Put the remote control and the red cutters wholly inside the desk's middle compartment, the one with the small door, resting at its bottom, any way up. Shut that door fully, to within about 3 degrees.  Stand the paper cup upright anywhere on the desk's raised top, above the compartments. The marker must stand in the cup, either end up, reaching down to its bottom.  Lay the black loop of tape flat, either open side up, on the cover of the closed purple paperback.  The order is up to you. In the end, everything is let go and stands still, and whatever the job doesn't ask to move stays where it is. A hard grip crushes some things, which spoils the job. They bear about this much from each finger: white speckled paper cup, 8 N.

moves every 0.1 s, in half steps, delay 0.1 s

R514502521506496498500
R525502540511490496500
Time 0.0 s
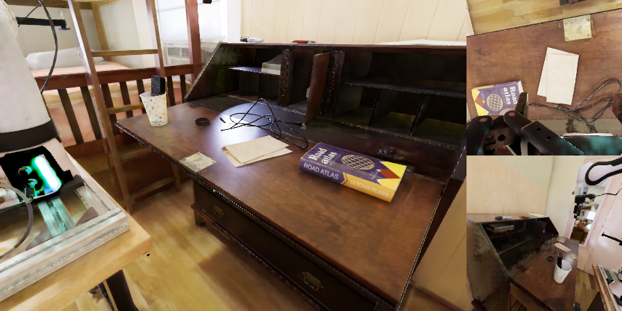C528 R492485394508597476444524579083e381411355

R540504565517484494488
R550506582521480495488
R554504589521480495490
R561502591523478494491
R564500592523478494491
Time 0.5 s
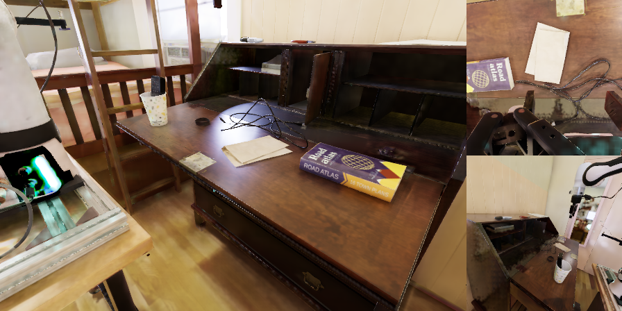C528 R499487407514598488437518576069e385411357

R564500592525478493493
R552498569518484496500
R552498571518482496492
R554496576520480495492
R560496587523478494493
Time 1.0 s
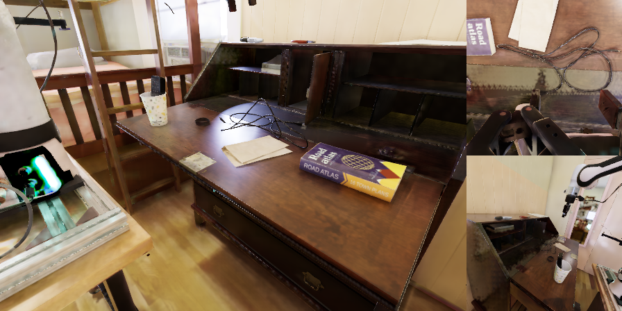C528 R508488420519598502430512570053e391411361

R550498569518484496500
R552498571517484494491
R557498578519482493492
R561498589523478492492
R552498569519482493500
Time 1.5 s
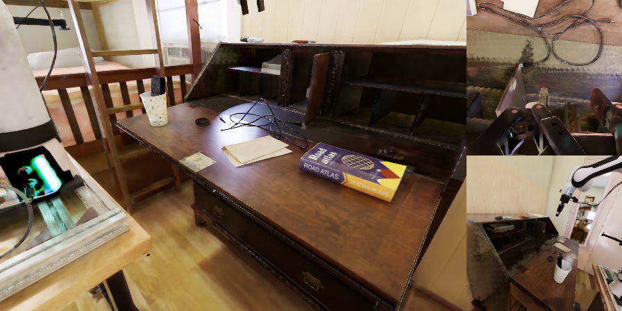C528 R514488432521597514424507565045e396411365

R554498570519482493492
R556496576519482493492
R562496586523478492493
R552496571516482492500
R557498573516482492491
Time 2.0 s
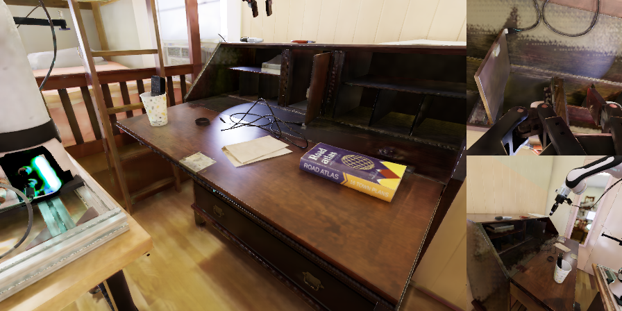C528 R523489446522593530417502556037e404413371

R559498577518482492491
R565496588522480490492
R556496569516484492500
R559498572516482492492
R562496580518482490492
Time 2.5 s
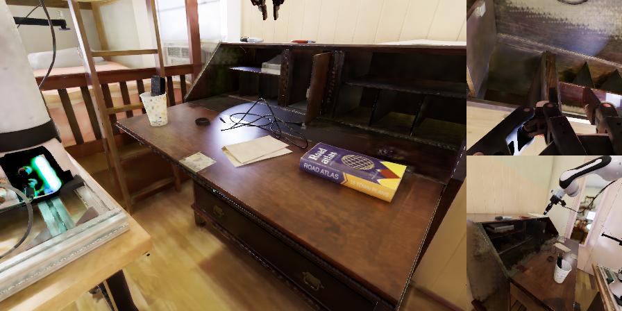C528 R530490458521589541412499547026e411416378

R568496591521480488494
R557496573518484490500
R560498574518484490491
R563496577520482491491
R568494586524480490493
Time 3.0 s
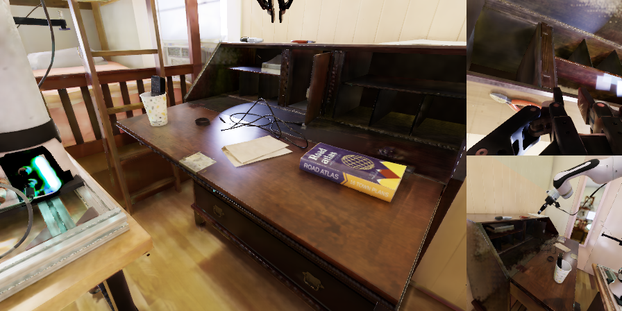C528 R537491470520583552408498539014e418420384

R560496568518484492500
R560498568518484492489
R555496566516484492489
R550492565516484492491
R546492558514484493500
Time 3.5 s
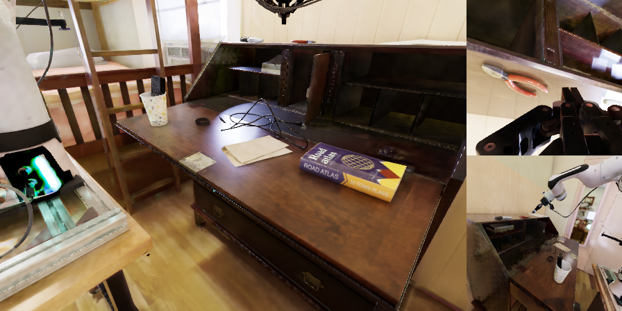C528 R545491482519576562405499531000e426426390

R539494550513486495500
R532492542513486495500
R527492535511488496500
R523490530510490499500
R520490527510490499500
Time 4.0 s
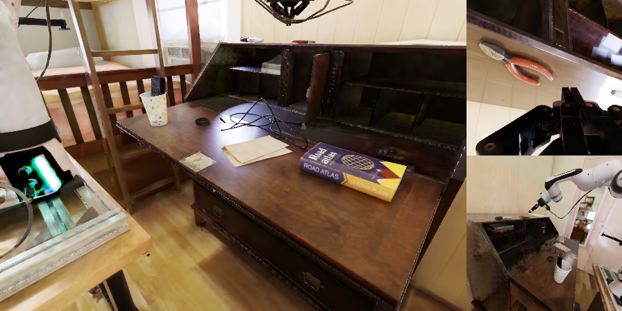C528 R550492489518572567403500525000e433431393

R520490527508490499500
R519490525508490497500
R517490524508492497500
R513490519508492497500
R509492514506494500500
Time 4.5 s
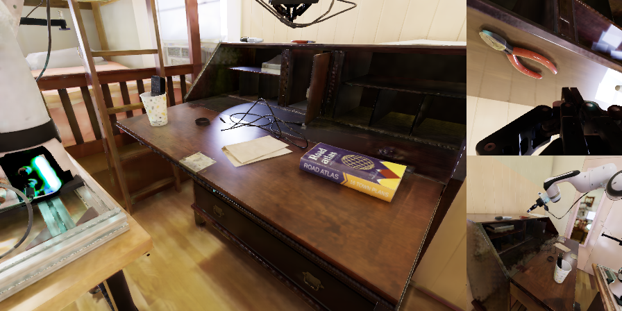C528 R552492493516570570403500523000e435434395

R507490508504494501500
R506490506504494501500
R504490505504494501500
R504490505504496501500
R503494503
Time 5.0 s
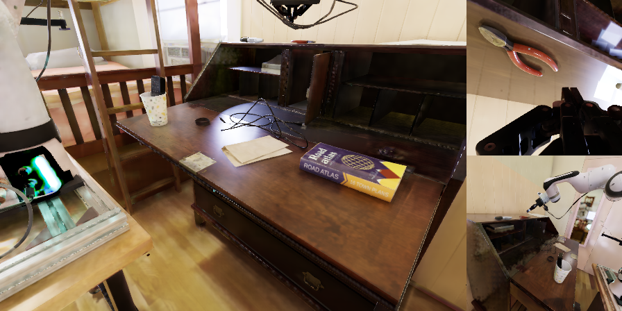C528 R553491494515569571402500521000e437435395

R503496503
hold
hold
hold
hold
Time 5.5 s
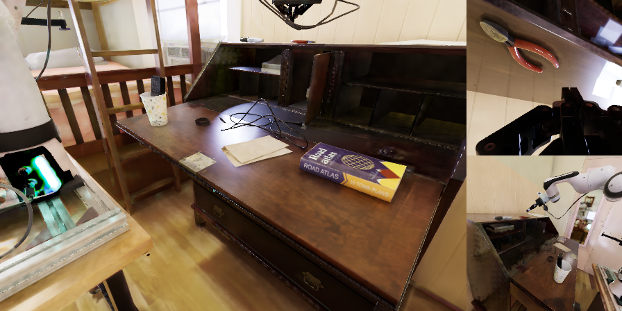C528 R554491494514568572402500520000e438436395

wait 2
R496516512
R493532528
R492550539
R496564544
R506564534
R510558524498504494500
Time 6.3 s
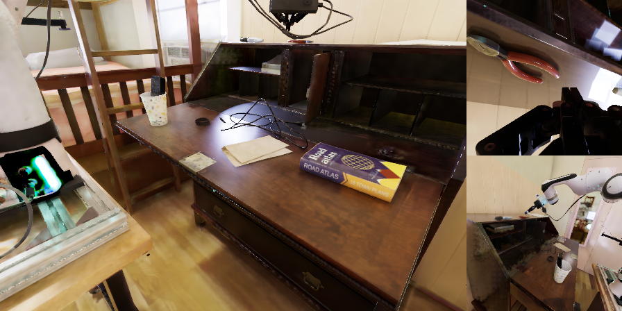C528 R551497499512568572402497518000e439438397

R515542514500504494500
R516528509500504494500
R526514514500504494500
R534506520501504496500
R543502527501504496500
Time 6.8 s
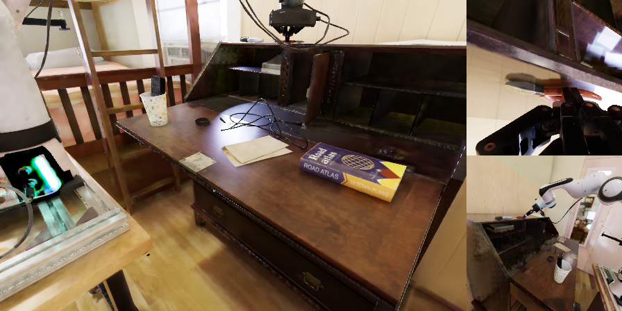C528 R553505501512568572402498518000e441443399

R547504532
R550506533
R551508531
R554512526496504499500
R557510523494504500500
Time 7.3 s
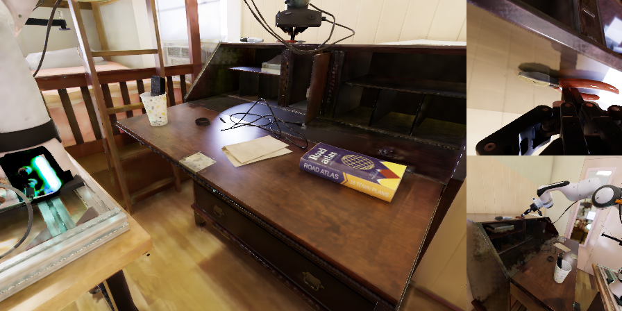C528 R559504506514566574402500519000e446450402

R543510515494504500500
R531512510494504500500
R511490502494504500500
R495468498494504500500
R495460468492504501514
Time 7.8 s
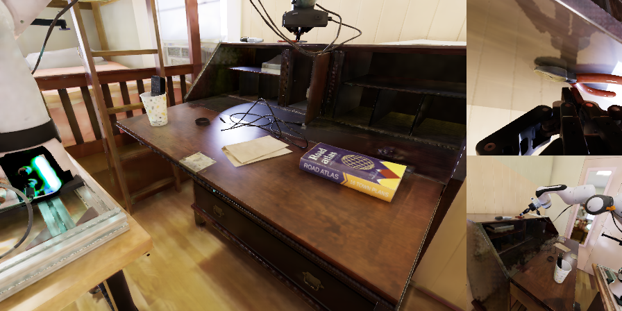C528 R564503509514566574402500519000e450458403

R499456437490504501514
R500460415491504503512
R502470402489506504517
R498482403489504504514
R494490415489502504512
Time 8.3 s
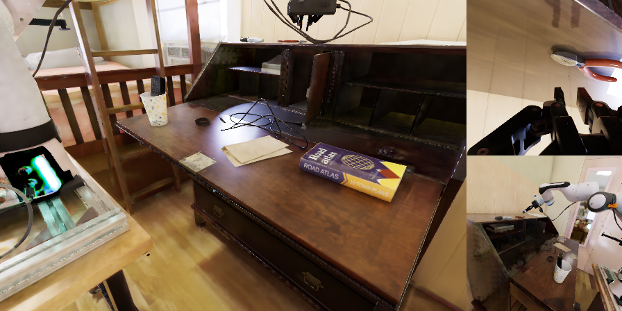C528 R568496500516566573402500520020e450454400

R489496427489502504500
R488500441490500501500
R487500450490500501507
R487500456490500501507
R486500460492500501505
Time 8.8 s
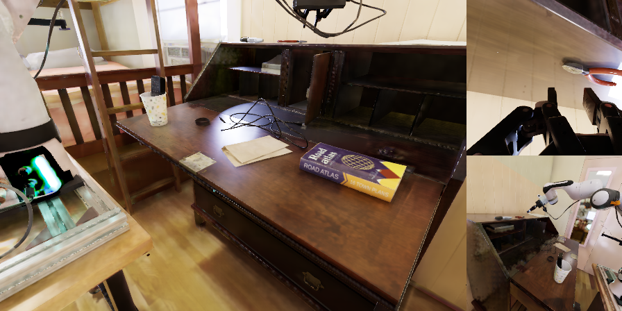C528 R569494490515568572402500521032e449450396

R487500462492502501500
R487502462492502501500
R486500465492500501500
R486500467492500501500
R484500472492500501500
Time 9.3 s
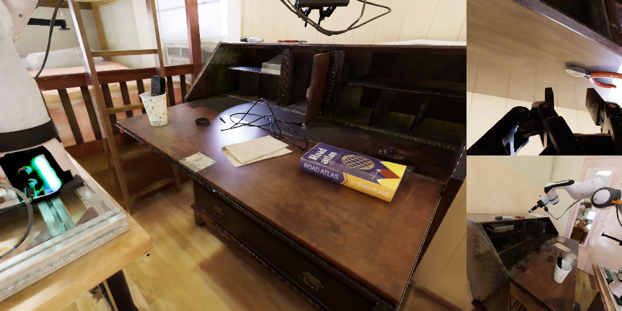C528 R570493486515568572402500521035e449448394

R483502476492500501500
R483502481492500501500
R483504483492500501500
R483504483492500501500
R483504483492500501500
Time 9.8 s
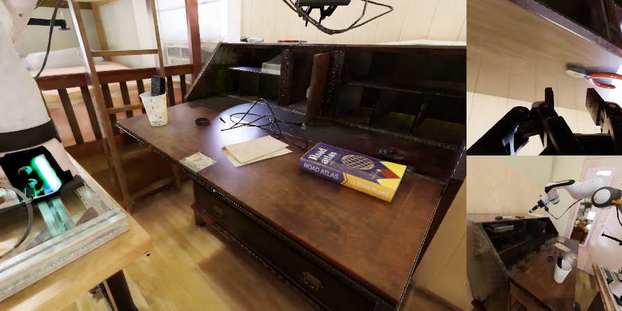C528 R570493485515568571402500521035e449447393

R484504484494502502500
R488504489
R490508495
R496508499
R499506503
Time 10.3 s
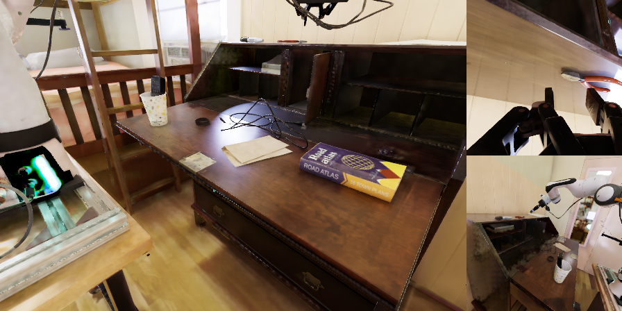C528 R568493482515570569402499521035e447445393

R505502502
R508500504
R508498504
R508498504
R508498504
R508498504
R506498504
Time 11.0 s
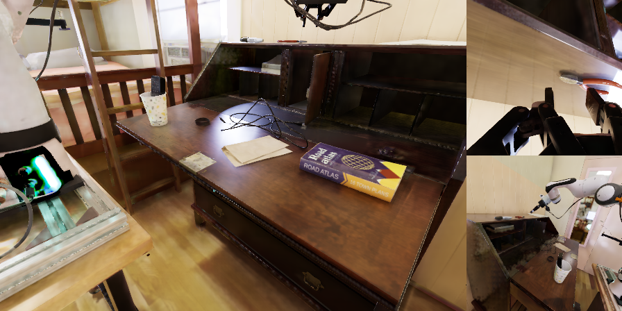C528 R568493482515571569402500522035e446444393

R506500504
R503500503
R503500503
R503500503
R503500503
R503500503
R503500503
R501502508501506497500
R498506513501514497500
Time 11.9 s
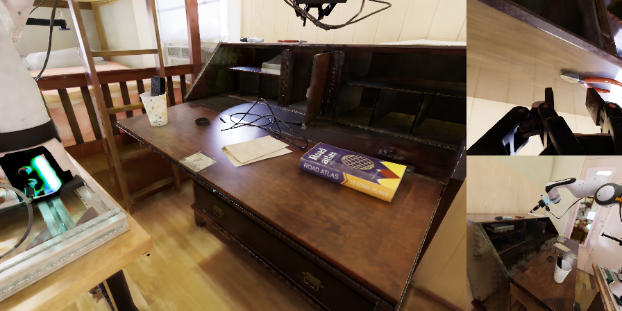C528 R568493483516570569403500523035e446444394

R491510522503526497490
R480514528506536498490
R469514528506544498486
R460512525506548500494
R455510518508550499488
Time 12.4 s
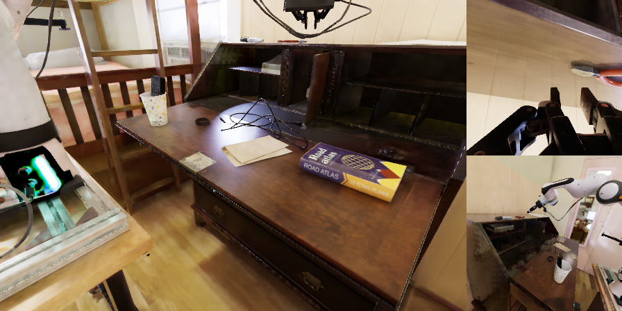C528 R570495490532567567409503541021e442443397

R455510511506552500493
R457514504506552500489
R459516504506552500494
R464516500504548501488
R468518499504544501493
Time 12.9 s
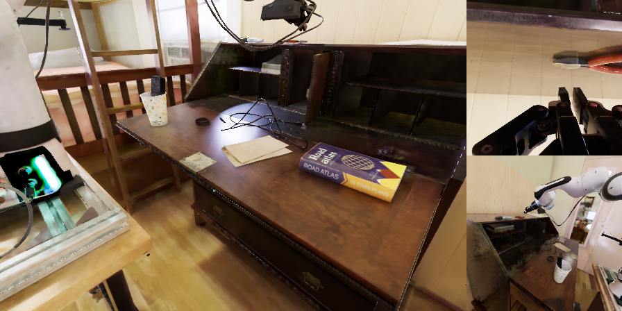C528 R566496498554562557427501568006e433440405

R478530493503532501494
R492546488501522502500
R502554480499514503500
R508552474496508501500
R513540483496506501500
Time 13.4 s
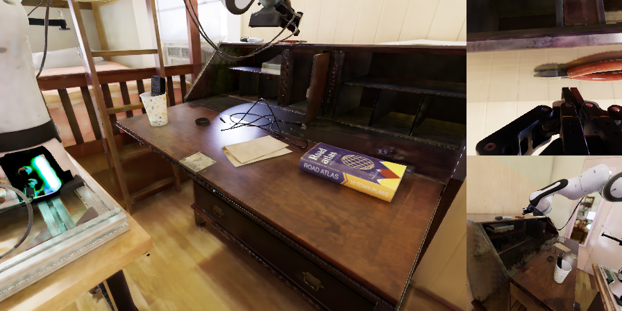C528 R562501501563560549439499579000e428441412

R516528492
R523516505
R531510517
R536508525
R538512531
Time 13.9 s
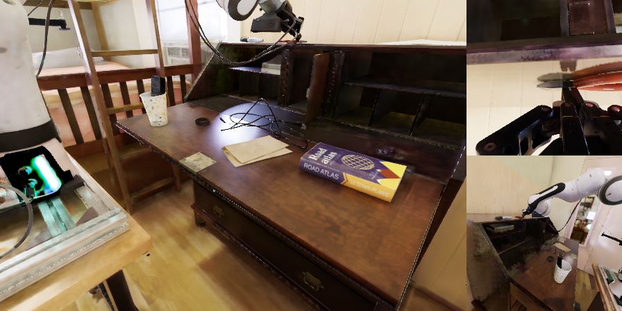C528 R565503503564560548441499581000e430446415

R536512536
R533512539
R528512543
R524512545
R522512543
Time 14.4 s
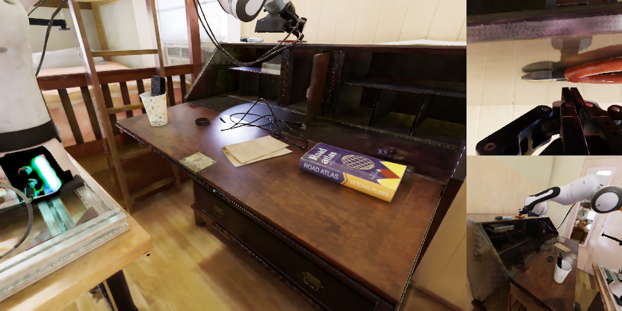C528 R569504511564560548441499581000e433453418

R519512542
R516510526
R515510512
R514488491
R515468476
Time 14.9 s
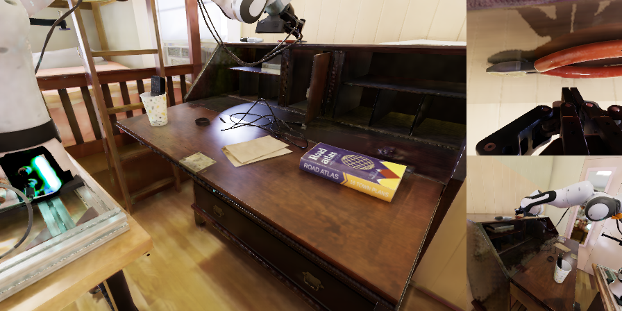C528 R570504518564559548440499580000e434460422

R484452472494514508514
R452446472492526513509
R419456480491534518518
R399474483490540520509
R407492471493538522509
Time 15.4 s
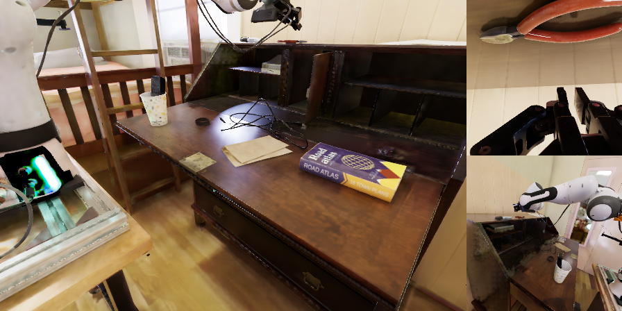C528 R565494520568561541449500586015e429458424

R422502459492536520515
R442508450492532520515
R454508448493530517512
R461508450493526517500
R468508452495522515500
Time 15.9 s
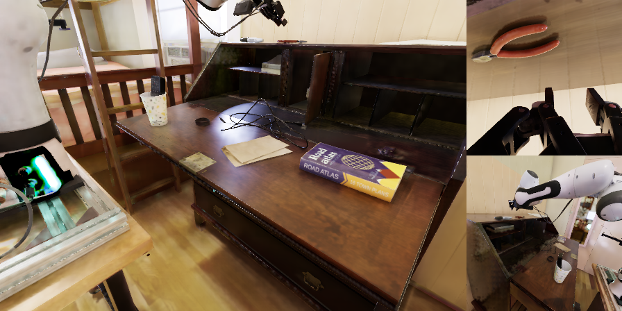C528 R550491523571566526466499594035e415453429

R473510454495518515500
R478510457494516513500
R481510458494514513500
R481510458494514513500
R482510460494514513500
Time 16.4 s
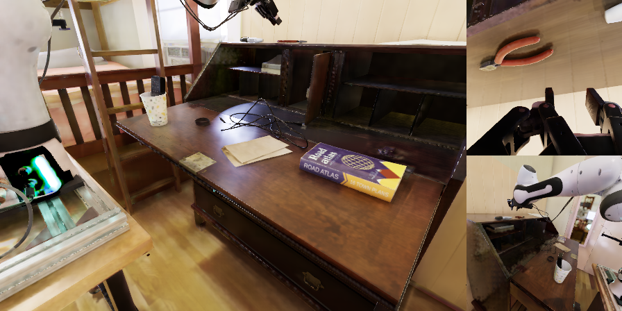C528 R545490522570568521473499596034e411452430

R484510461496514512500
R491510461495510510500
R497510461495508510500
R501512460494508508500
R503512459494506508500
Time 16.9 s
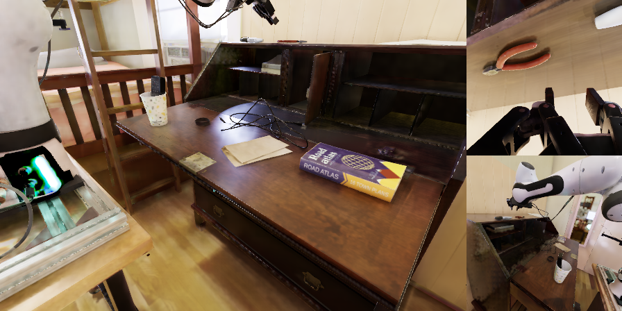C528 R543490522570569518476499597034e410452430

R501512461494506508500
R499510466496504508500
R497504478498502507500
R493500487
R492500496
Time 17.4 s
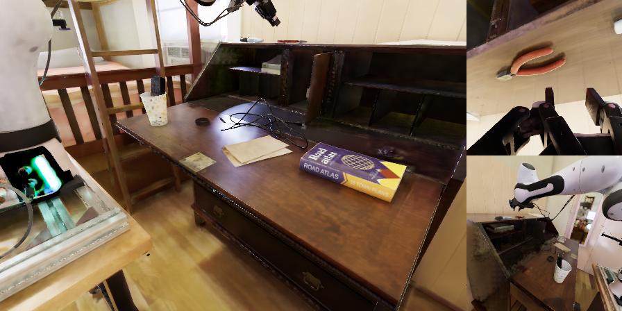C528 R544491517569571514479500598034e410451430

R494500502
R497502503
R499502504
R501502504
hold
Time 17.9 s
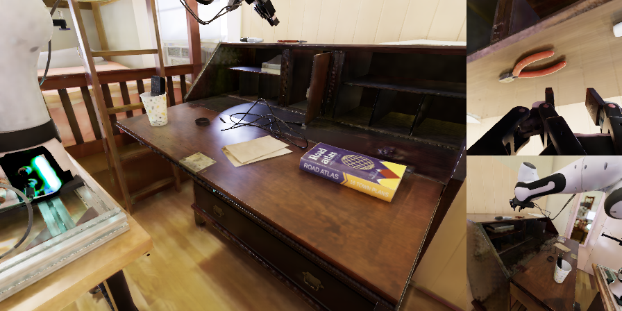C528 R543491517568572515479500598034e409450429

R503500501
R504498501
R504498501
R504498501
R504500501
R504500501
R503500503
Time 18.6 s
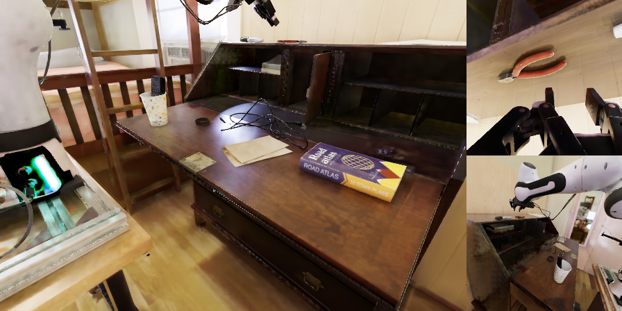C528 R543491517568572515478500598034e409449429

R503498503
R501498504
R501496504
R501496504
R519502487502500493494
R534508469502502489494
R551518446503502484483
R560526428502502482488
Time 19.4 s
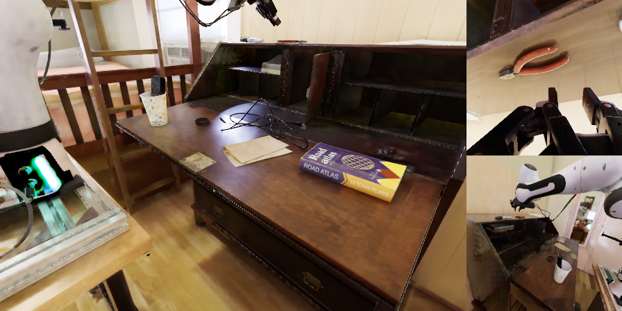C528 R546491516570570516478499598027e410449429

R563526421502502480490
R562524417502504480483
R560522418502504480483
R555520421502504482486
R541514441501502485500
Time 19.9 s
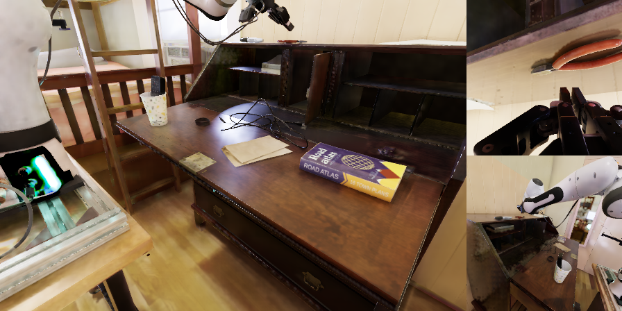C528 R559496502578560517479499598000e412449428

R534518452500502487500
R528522465500500489500
R525526470501500491500
R520520478499500492500
R516522486500502494500
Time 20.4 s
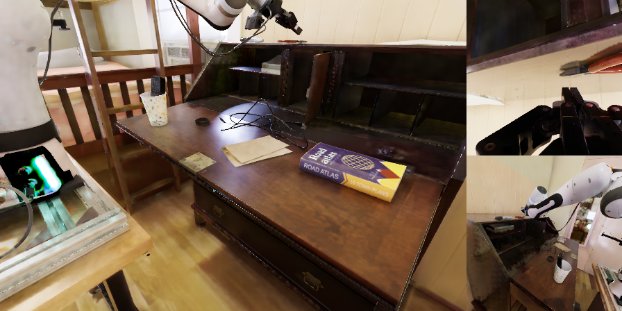C528 R563499495581556517479499598000e413450428

R510522492
R509524497
R509524497
R511520496
R511520494
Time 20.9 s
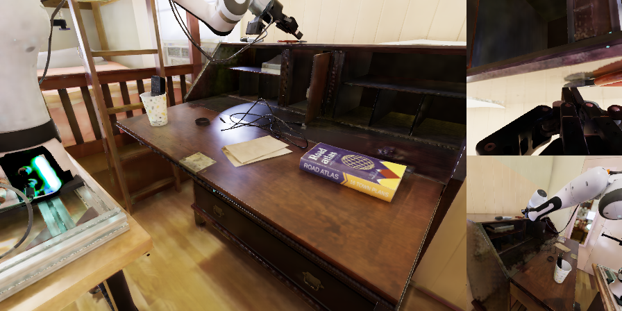C528 R564503495581556517479500598000e414451429

R511520494
R511516494
R511512494
R511508494
R509504495
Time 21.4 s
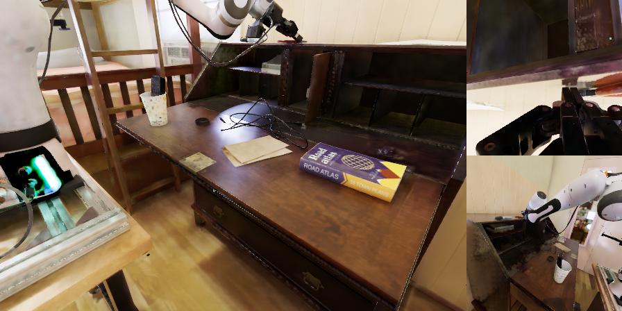C528 R564506495581555517479501598000e414452429

R509504495
R507502495
R505502496
R503502497
hold
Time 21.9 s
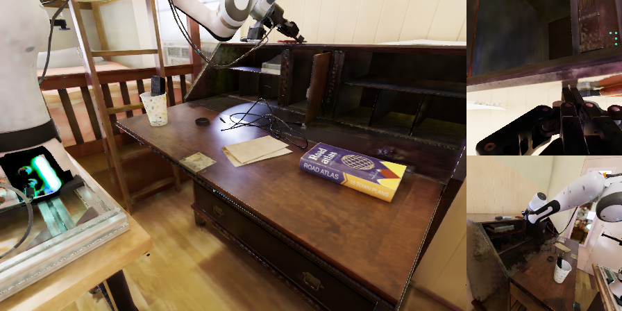C528 R565506494582554517480499598000e415453430

hold
R496502501
R497502503
R496502501
R496502501
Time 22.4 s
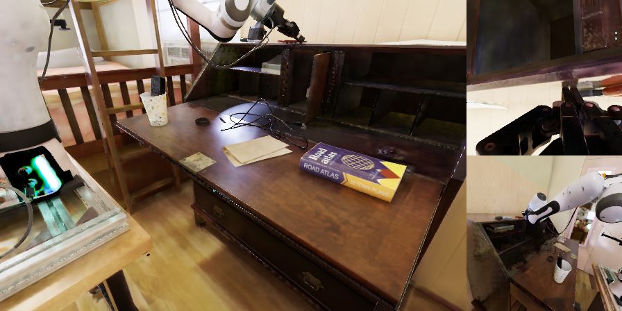C528 R566506494583554517480500598000e415454430

R496502501
R496502501
R496502501
R496502501
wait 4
R507500508
R514498516
R522498526500496500500
R532498531500494500500
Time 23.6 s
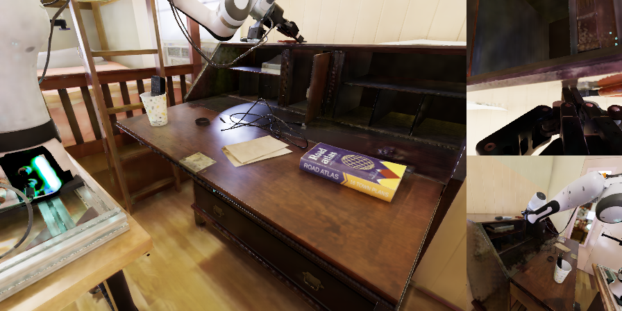C528 R565506496582555516480500598000e416455430

R539498533499490498500
R545496533499488498500
R544496535499486498500
R540496537499486496500
R537496540497486497500
